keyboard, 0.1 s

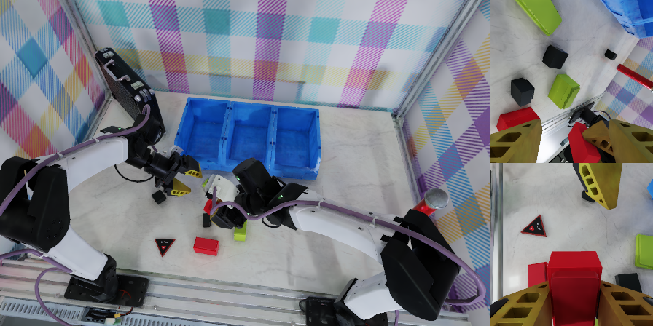R -55 697 329, -70 69 18, 31 7 95, 31. L -127 701 415, 77 63 -9, 61 -70 37, 55. Camera 833, 2 82 57, 100 -2 0

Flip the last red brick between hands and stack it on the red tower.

R> a4 f3 s3 k1 q1 l4 x7 L> a9 f2 w2 q1 j4 x1
